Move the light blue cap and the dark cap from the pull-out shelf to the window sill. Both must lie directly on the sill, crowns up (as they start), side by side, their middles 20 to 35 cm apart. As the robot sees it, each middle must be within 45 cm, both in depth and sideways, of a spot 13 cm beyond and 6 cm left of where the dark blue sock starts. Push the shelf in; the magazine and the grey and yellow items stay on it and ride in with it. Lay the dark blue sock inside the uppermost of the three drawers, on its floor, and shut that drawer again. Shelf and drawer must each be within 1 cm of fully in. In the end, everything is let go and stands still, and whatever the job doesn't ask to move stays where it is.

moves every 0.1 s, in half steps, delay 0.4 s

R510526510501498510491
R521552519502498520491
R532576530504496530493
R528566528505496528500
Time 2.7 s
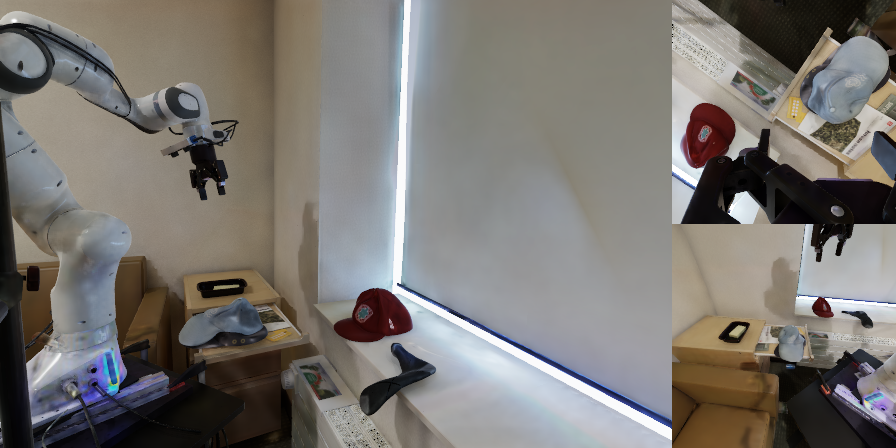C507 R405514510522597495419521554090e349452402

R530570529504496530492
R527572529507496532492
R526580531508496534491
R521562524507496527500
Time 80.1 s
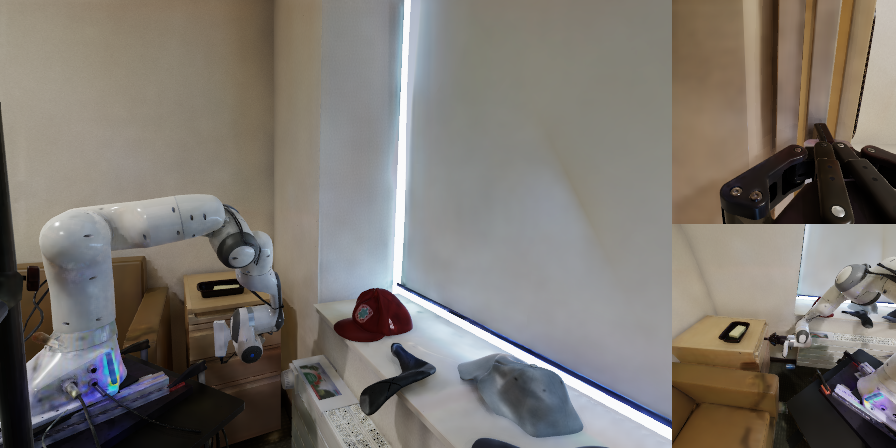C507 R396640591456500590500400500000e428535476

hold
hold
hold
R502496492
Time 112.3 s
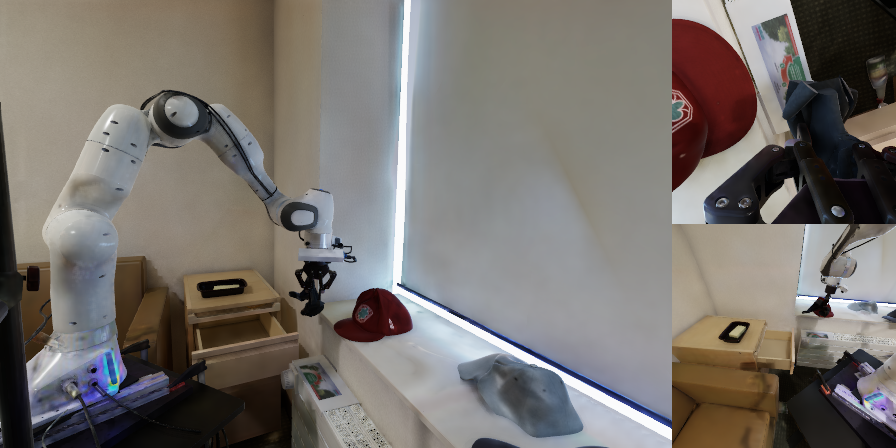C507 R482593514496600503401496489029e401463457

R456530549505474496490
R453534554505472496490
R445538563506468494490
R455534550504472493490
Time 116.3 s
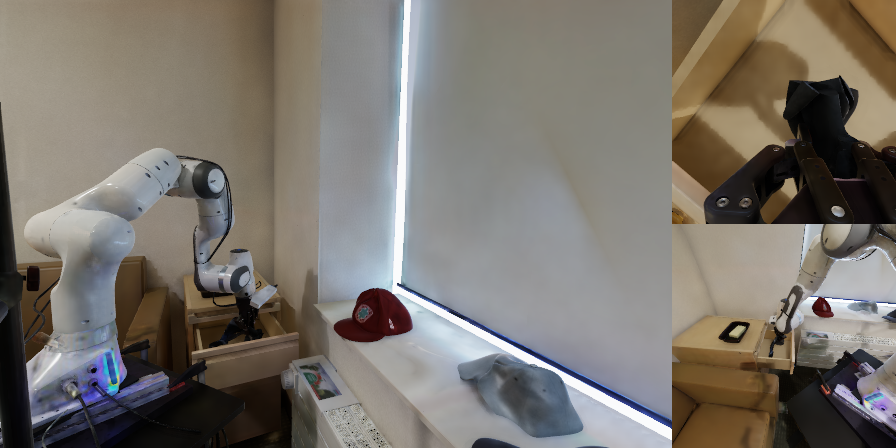C507 R417653571506598517463518409028e393500495

R505550515506496497490
R505546515505496496490
R505536512505496496490
R505532512505496496490
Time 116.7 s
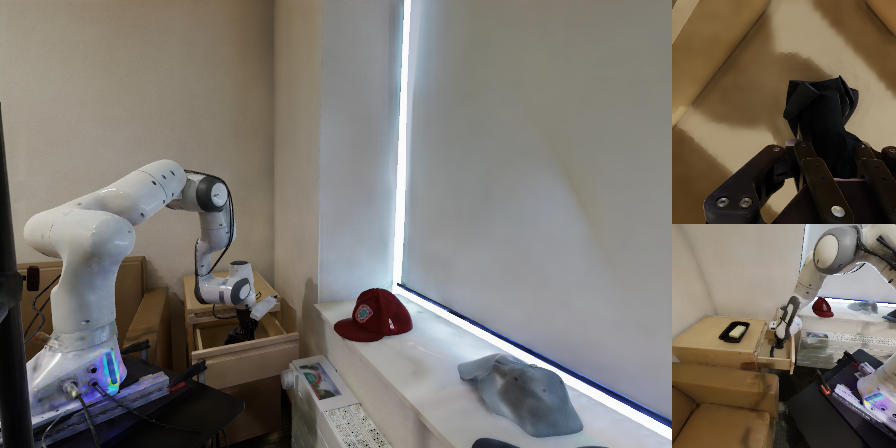C507 R418663571506598518464519409028e394509498

R503530511506496497490
R502530508506496497490
R501534505505496496490
R500538504505496496490
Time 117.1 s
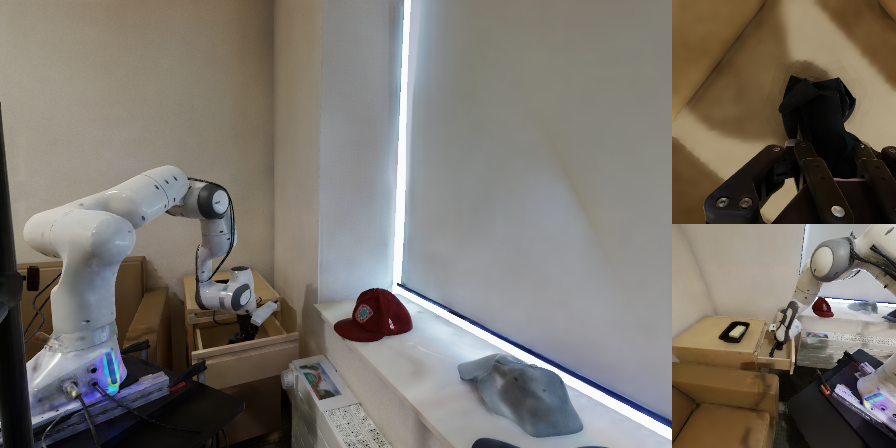C507 R418667572507598518464519409028e394513499

R499542502505496496490e501540505
R499538502504496498490e504538505
R498536499
R498534496
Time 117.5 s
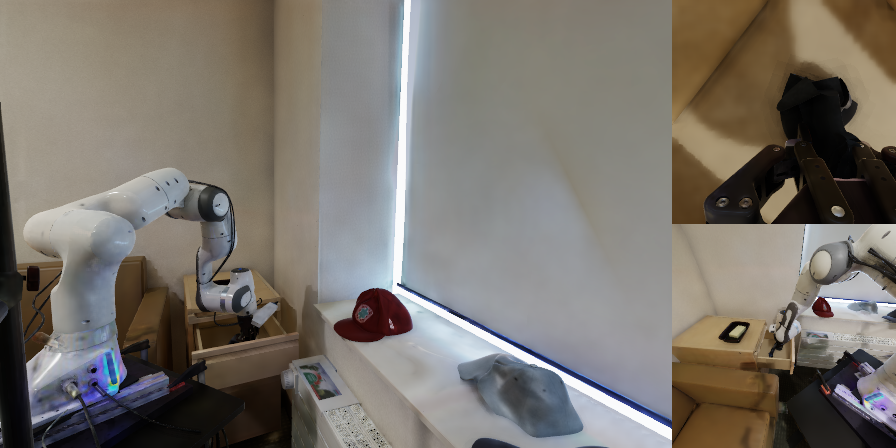C507 R418669573507598518464520409028e394515500

R499534495
R499532495
R499532495
R499532495
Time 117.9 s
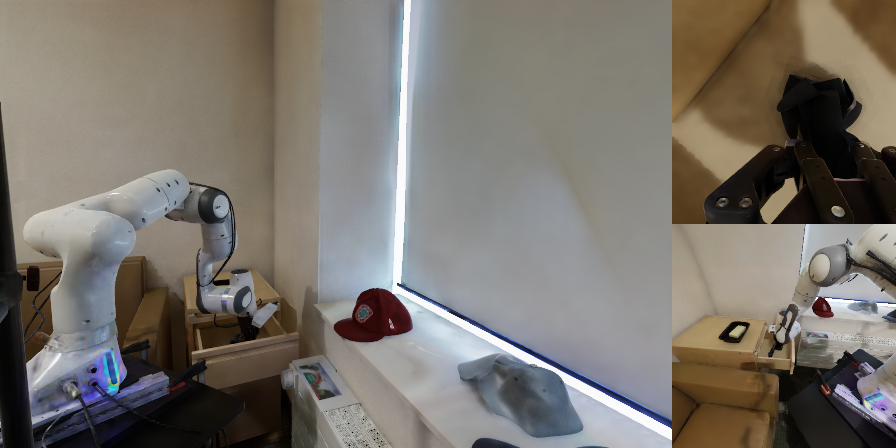C507 R418669574508598519466520408028e394516500

R499532495
R499532495
R499532495503500499540
R499532495503500499540
R499532495503500499540
R499528495504500500540
R502516501505500499534
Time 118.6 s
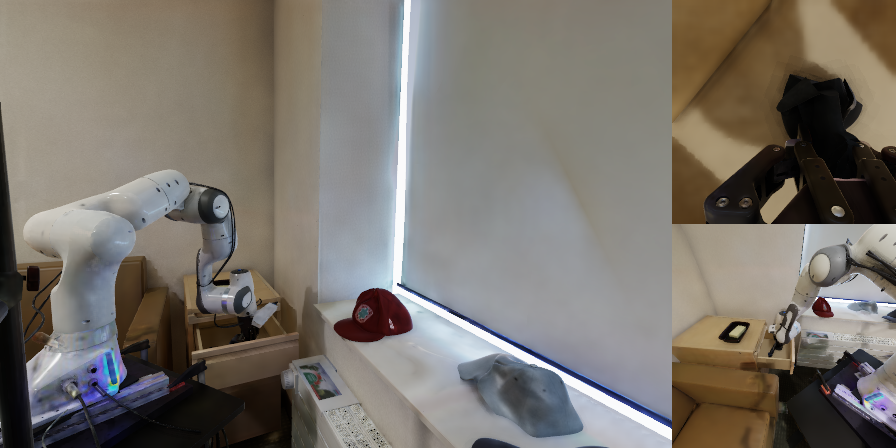C507 R418669574508598519466520408028e394517500

R503508499503500499524
R500506493500500500514
R500504493
R500502496
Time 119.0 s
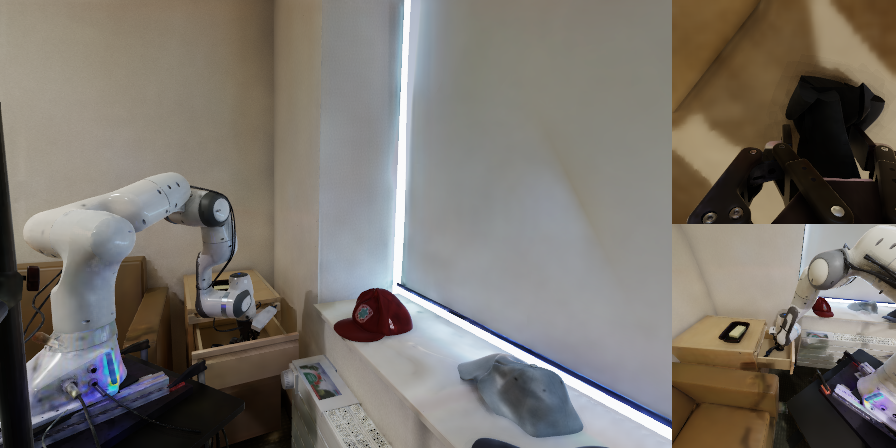C507 R418673574508598520466522409067e394519500

R500500496
R500500496
R500500496
R500500496
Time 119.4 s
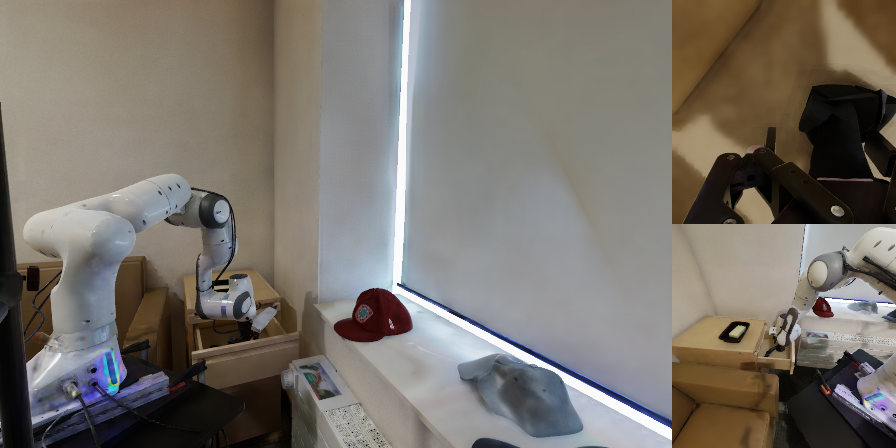C507 R418673574508598521466522409081e395520500

R500500496
R500500496
R502462492
R503424490
R503386486
R503352483
R501332478
R498328471
